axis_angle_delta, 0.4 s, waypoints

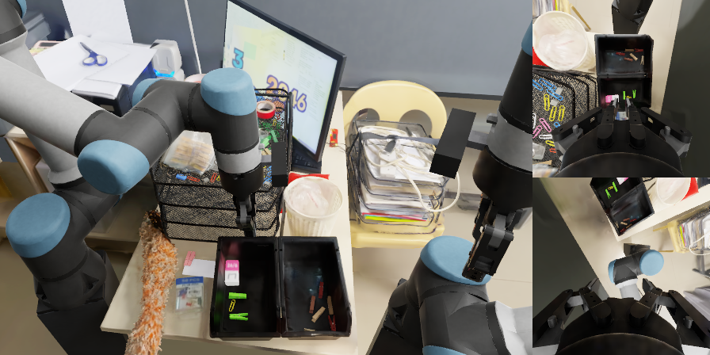R -128 -327 409, 0 -8 -100, 91 -41 3, 85. L 25 -16 229, -5 -10 -99, -99 -9 6, 16. Camera -448 -87 794, 73 6 -68, 10 -99 2

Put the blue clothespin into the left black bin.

right position: 0.0 0.0 0.0
left position: 1.5 1.6 6.2; rotation: -0.96 0.17 -0.21 2.1
